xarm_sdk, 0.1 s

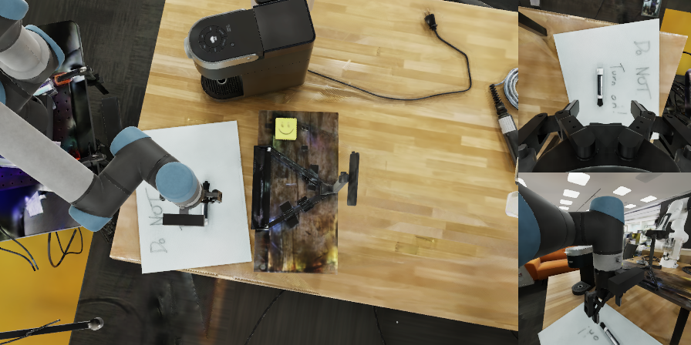R 474 -243 153, 0 -1 -100, -100 8 0, 85. Camera 633 -402 1479, 1 16 -99, 100 -4 0
arm.set_servo_cartesian([474.0, -242.6, 153.0, -179.8, -0.3, -94.3])
arm.set_gripper_position(848)

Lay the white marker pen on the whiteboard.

arm.set_servo_cartesian([472.7, -241.2, 151.7, -180.0, -0.2, -94.3])
arm.set_gripper_position(846)
